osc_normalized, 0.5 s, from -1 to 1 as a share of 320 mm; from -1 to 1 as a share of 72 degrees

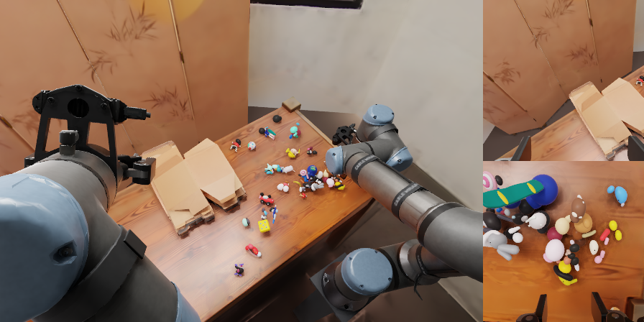R 289 -529 120, -1 0 -100, 12 -99 0, 45. L 351 152 664, 72 -14 -68, -42 -86 -28, 87. Camera 19 110 1033, 48 -30 -83, -53 -85 0

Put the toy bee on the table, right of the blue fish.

[-0.001, 0.001, -0.087, 0.000, 0.000, 0.000, -0.03, 0.000, 0.000, 0.000, 0.000, 0.000, 0.000, -1.00]
